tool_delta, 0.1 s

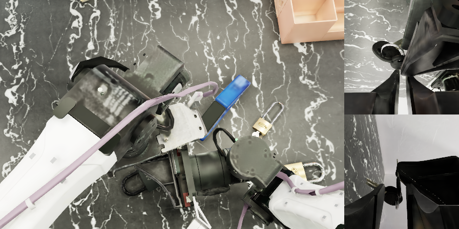R -60 613 72, -98 3 -18, -3 -100 1, 28. L -91 602 78, -2 100 -2, 36 -1 -93, 6. Camera 750, 1 97 24, 100 -1 0

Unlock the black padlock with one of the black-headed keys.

R500506502499500499496 L500500500500500500494
